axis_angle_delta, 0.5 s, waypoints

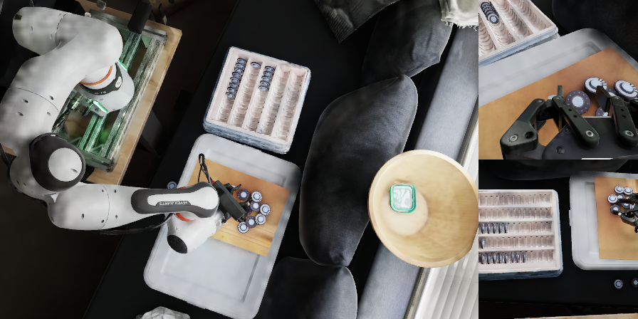R 506 -146 -140, 35 66 -66, 87 -50 -4, 53. Camera 553 -318 1200, -7 20 -98, 94 34 0

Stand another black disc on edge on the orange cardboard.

position: 0.3 -0.1 -1.1; rotation: 0.16 -0.89 0.42 1.7; gripper: 5.3
